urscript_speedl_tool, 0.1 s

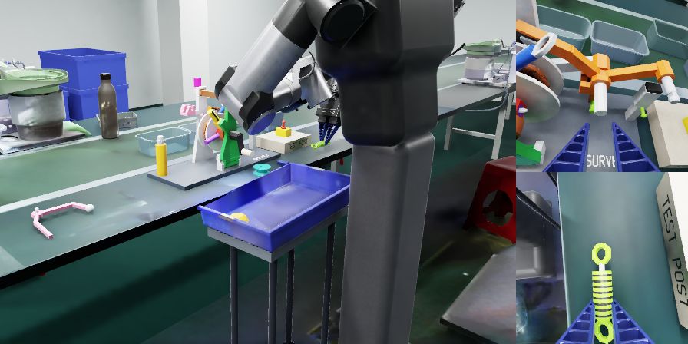R 225 438 1575, -30 88 -38, -68 8 73, 18. L -17 324 1429, -58 46 68, 64 -27 72, 24. Camera 473, 0 33 94, 100 -1 0

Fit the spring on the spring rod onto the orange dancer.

speedl(in_tool([0.027, -0.005, -0.055, 0.00, 0.00, 0.00]), a=5) # right
rq_move(255) # right
speedl(in_tool([0.000, 0.000, 0.000, 0.00, 0.00, 0.00]), a=5) # left
rq_move(194) # left
